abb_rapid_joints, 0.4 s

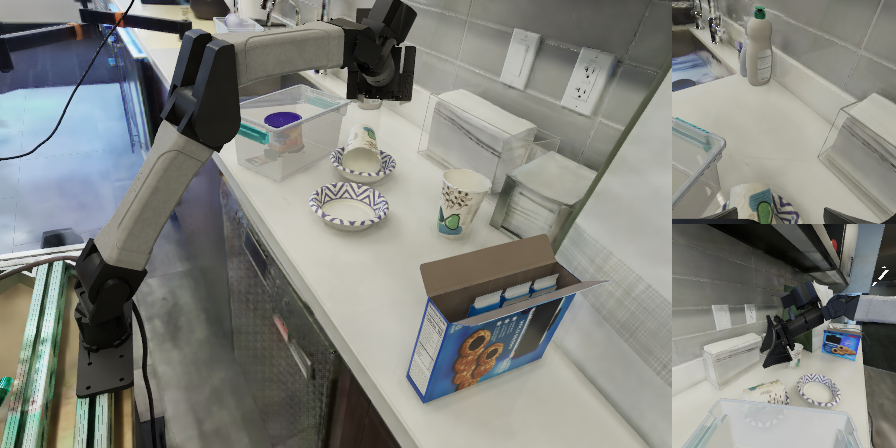R joints 17 127 130 -32 -34 -23, 551 253 176, 54 74 -40, 83 -54 10, 74. Camera 111 -522 463, 35 75 -56, 92 -37 9
MoveAbsJ [17.0,127.3,130.5,-31.6,-33.7,-23.3], vmax, fine, tool0;
g_MoveTo 74.0;

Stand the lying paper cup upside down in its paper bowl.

MoveAbsJ [18.9,131.9,126.0,-26.6,-39.1,-22.0], vmax, fine, tool0;
